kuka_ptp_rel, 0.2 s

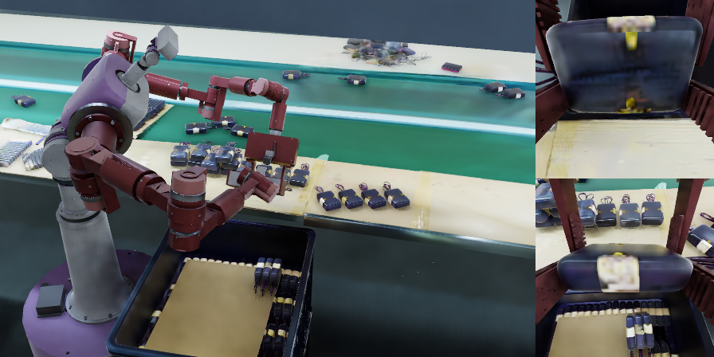R joints 51 40 -18 -109 108 28 -22, 455 -144 128, 26 72 -65, 93 -37 -4, 87. L joints -29 97 -26 -64 -93 80 48, 467 -113 114, -26 -60 -76, -93 38 2, 87. Camera 266 -1612 1173, 11 82 -56, 99 -14 0

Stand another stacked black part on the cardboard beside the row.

R: GRIP(45.8)
L: PTP_REL {A1 -0.01, A2 -0.05, A3 0.00, A4 0.08, A5 -0.01, A6 0.04, A7 0.06}
L: GRIP(50.2)
